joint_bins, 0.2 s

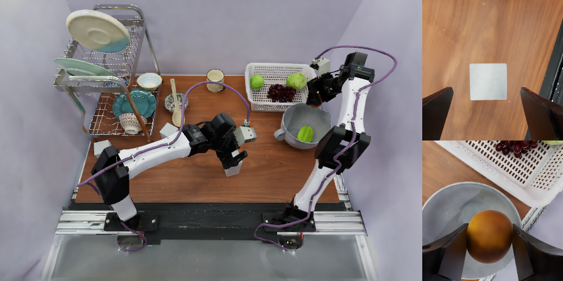R joints -21 117 123 -70 -28 -48, 449 -417 223, 52 31 -80, 54 -84 3, 53. L joints -56 98 80 -30 12 13, 225 -82 171, 20 -66 -72, -96 -29 0, 86. Camera -160 5 965, 48 -1 -88, 0 -100 1

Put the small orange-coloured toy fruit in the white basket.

130 136 145 130 131 142 38 128 128 128 128 128 128 255
